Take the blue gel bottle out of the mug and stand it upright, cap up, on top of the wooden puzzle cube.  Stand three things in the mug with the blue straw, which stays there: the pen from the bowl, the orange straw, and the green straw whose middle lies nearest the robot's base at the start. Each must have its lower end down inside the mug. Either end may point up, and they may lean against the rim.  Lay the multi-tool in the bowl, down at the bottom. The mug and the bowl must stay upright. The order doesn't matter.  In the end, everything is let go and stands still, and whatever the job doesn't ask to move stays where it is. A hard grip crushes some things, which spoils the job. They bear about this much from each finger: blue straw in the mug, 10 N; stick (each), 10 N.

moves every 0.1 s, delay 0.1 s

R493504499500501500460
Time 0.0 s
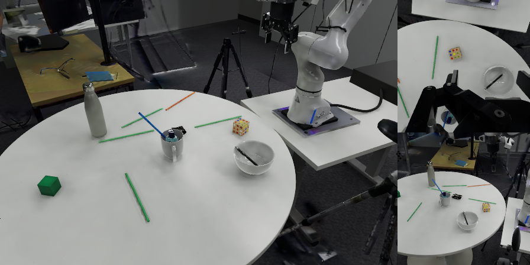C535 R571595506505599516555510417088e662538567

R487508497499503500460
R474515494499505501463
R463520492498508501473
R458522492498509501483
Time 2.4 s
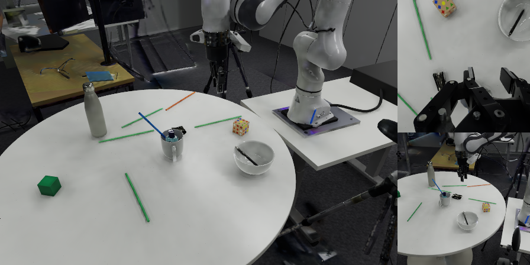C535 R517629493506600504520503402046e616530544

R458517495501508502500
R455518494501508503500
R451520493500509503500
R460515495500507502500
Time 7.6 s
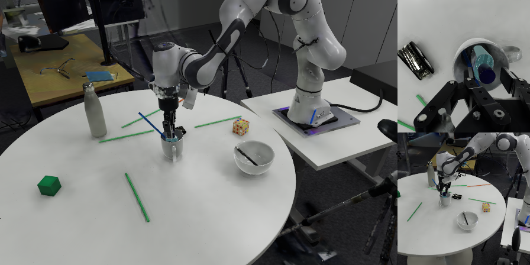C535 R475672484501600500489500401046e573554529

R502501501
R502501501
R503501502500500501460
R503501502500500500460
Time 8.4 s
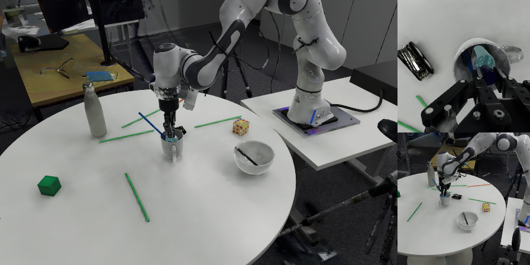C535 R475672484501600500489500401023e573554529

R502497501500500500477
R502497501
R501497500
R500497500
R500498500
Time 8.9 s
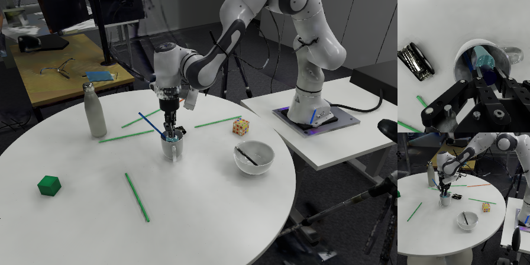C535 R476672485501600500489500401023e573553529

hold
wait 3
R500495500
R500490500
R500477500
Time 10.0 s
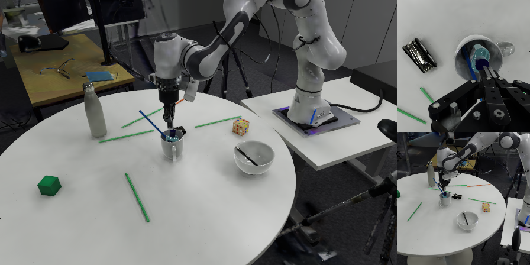C535 R475660485498600499489499401000e577549531

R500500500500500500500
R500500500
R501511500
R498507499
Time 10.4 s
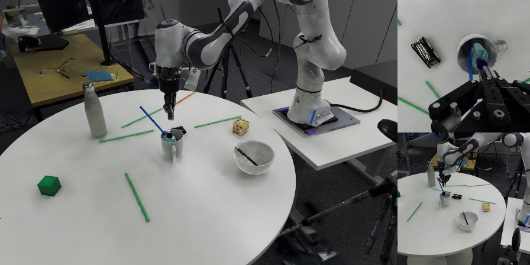C535 R477655485498600500488499401000e580546532

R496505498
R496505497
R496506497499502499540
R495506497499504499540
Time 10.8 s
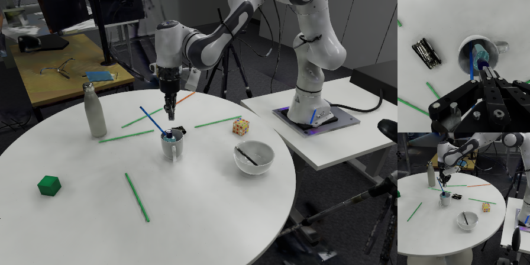C535 R477655485498600500488499401004e580546532

R493509497498509497540
R490512497497514495532
R489514496496517493523
R488514494495518492513
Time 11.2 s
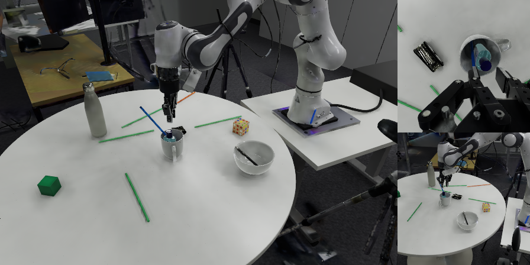C535 R476656487499600499477499403042e579547532

R489512493495515492500
R490511492495514492500
R490511492494515492500
R492510492495512493500
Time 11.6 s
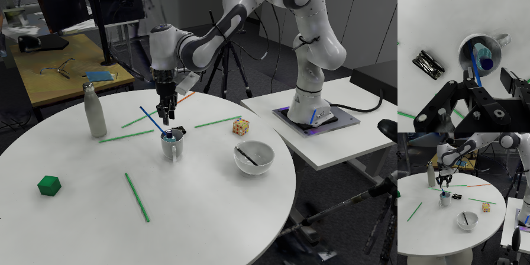C535 R474659487503600496462497407046e576550531

R494510493496509494500
R495508493496505495500
R496506492497503495500
R496504493497502496500
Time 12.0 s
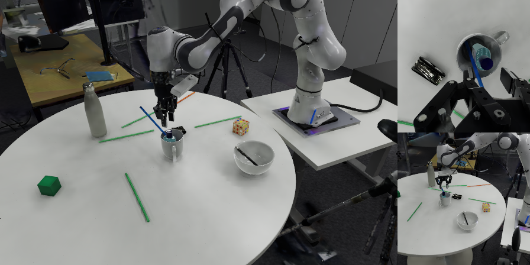C535 R473661487505600494456497410046e575551531

R497503493497501496500
R497503493497501496500
R497503493497501496500
R496502495497500497500
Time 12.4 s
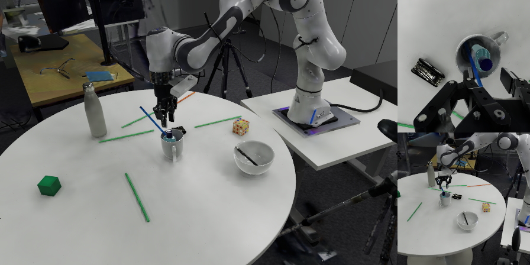C535 R473661486506600493455497411046e574552531

R496502496
R497500497
R499499498
R501499498
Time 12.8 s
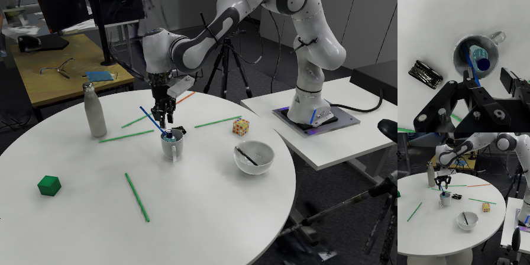C535 R472662485508599492454496411046e572554531

R501499499
R502499500
hold
hold
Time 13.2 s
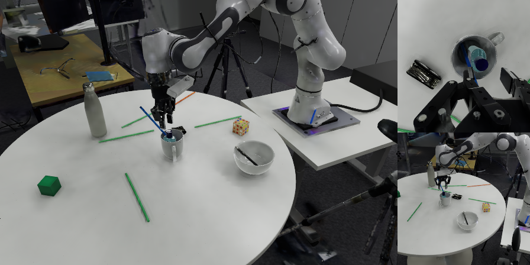C535 R472662485508599491455496411046e572554530

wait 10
R504502500505500501500
R507505500508501502500
R507511500509501503500
R505515501509501503500
R502517503507501503500
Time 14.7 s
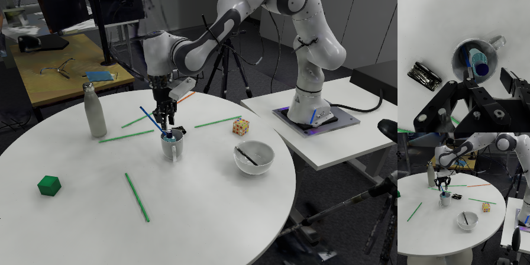C535 R475664483509599495456499410046e572554530

R497517505506502504500
R494516506505502504500
R492516505505502505500
R491513504505502505500
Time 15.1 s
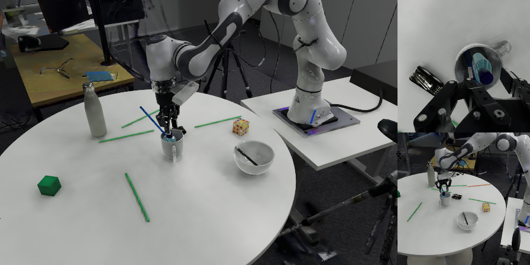C535 R477667484509600497456501410046e573554529

R491513503505502504500
R491514502504502504500
R490515502504501504500
R490513502504501504500
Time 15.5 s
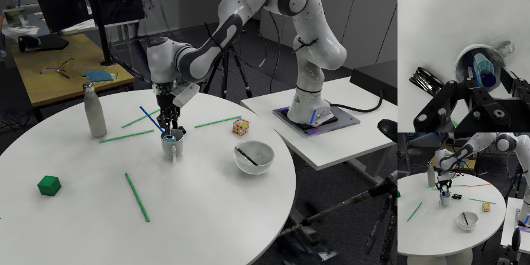C535 R477669484509600497456501410046e572554529

R490511502504501504500
R490509502504501504500
R490507502504501504500
R490507502504501504500
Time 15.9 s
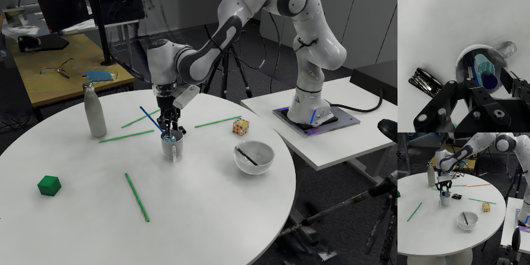C535 R477670484509600497456502410046e572555528

R490507502504501504500
R491506500503501504460
R494505499502501502460
R496502499501501501460
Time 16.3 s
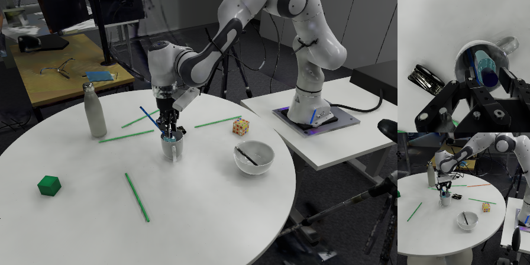C535 R475671484506600500455503411032e572555527

R497500500500501500468
R497499501500500500477
R497499501500500500477
R498499500500500500477
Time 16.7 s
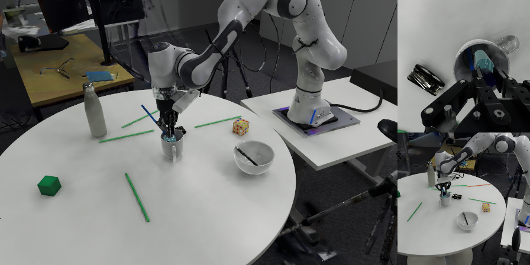C535 R475672485505600501455503411023e572556527

R498499499
R499499499
hold
hold
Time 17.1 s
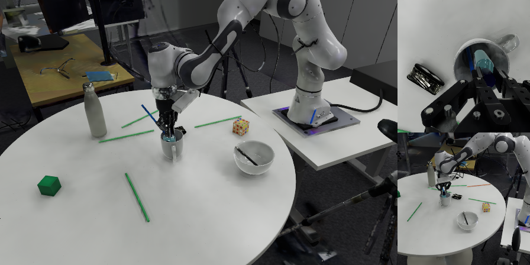C535 R474672485505600501455503411023e572556527

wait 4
R501494500
R501489500
R501475500
R502463501
R504451501
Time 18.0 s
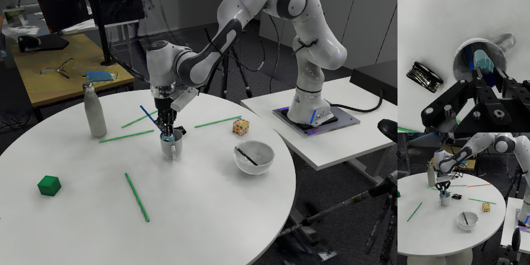C535 R473668484505600501455503411023e572555527

R506444502
R508441503
R509441504
R522454512
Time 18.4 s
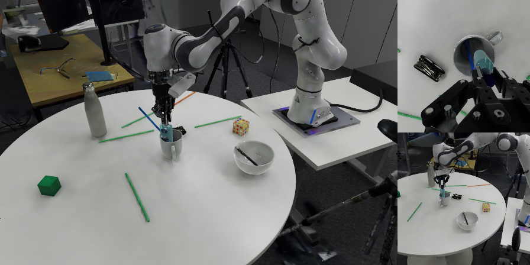C535 R472652483504600500455502411023e576551529

R534466519500500499490
R545476525500499500490
R542486522
R547491524
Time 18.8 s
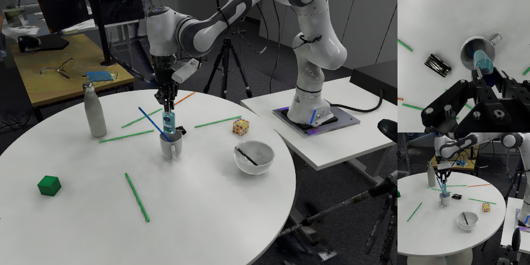C535 R478643487505600501455503411023e582545531

R550494526
R553496529
R545497525499498502490
R547496526499497502490
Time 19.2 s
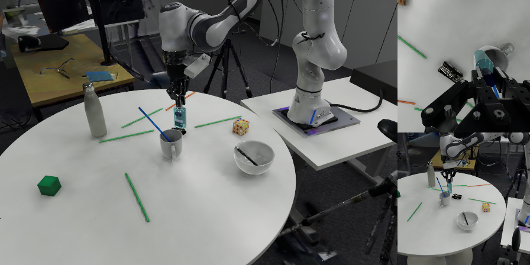C535 R488642492506600502454504411023e591539535

R549497526498497503490
R553498529498497503490
R545499525498497503490
R547499526498496503490
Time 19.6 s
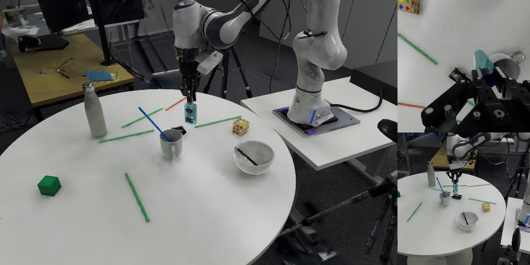C535 R499641498505600502455504411023e600534540

R548499527498496503490
R552501530498496503490
R544500525498497503490
R545501526498497503490
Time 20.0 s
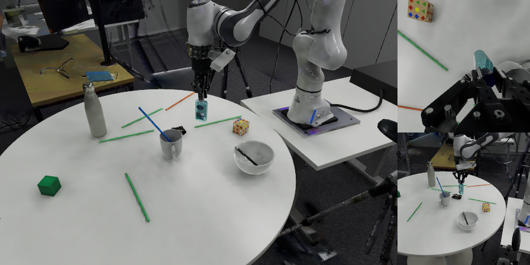C535 R509641504505600502456504410023e610531544

R547501526498497503490
R551503529498496503490
R543503525498496503490
R544503525498497503490
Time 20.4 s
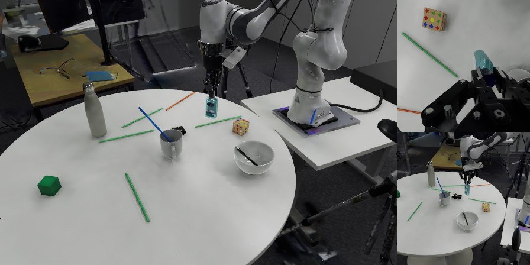C535 R520642509504600502457504410023e620529549

R546504526498497504490
R550506529498497504490
R542505524498497504490
R543506525498496504490
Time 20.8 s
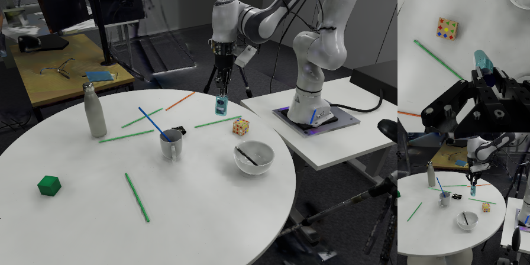C535 R530642515504600503457504410023e630529553

R544508526497496504490
R546510527497496503490
R540510523497497503490
R536511521498497504490
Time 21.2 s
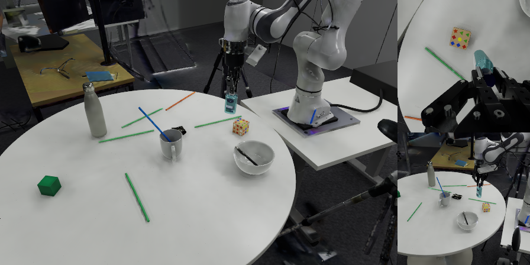C535 R540644521503600502458504409023e641530557

R531512518498497504490
R527514516498497504490
R524514514498497503490
R520513512498497503490
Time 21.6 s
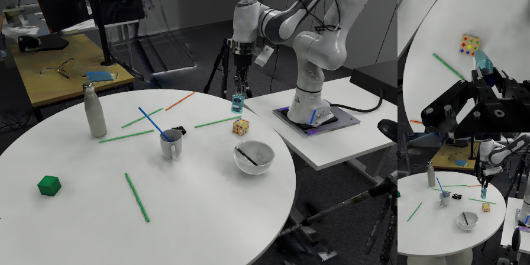C535 R547646524502600503459503409023e648532560

R517511511497497503490
R514509510497497503490
R512510509498498503490
R510512507498498503490
